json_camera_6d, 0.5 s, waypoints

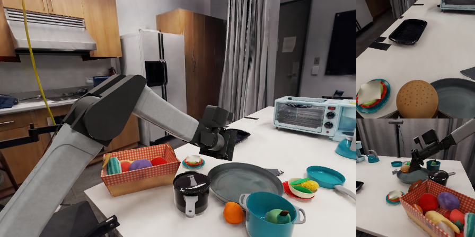R 149 138 687, 39 20 90, 90 13 -42, 60. Camera 423, -4 -96 -26
{"arm": {"position": [0.149, 0.138, 0.687], "rotation": [0.204, -0.971, 0.126, 0.896, 0.134, -0.423], "gripper": 0.060}}

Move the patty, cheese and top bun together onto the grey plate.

{"arm": {"position": [0.200, 0.148, 0.640], "rotation": [0.214, -0.976, 0.043, 0.785, 0.145, -0.602], "gripper": 0.053}}
